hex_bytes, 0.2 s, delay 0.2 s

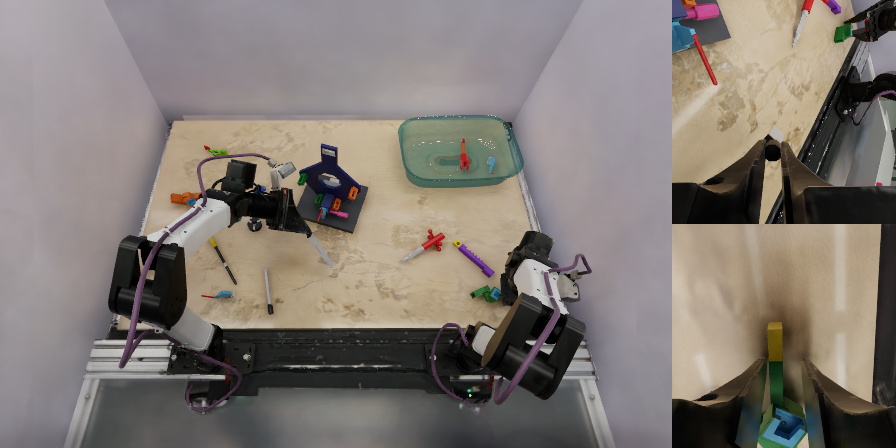R 451 935 304, 47 88 -2, -13 5 -99, 31. L -74 815 441, 88 47 12, 47 -75 -46, 13. Camera 954, 0 87 48, 100 0 0

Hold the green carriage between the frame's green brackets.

7FA803802800800800A54800800800800800800FFF
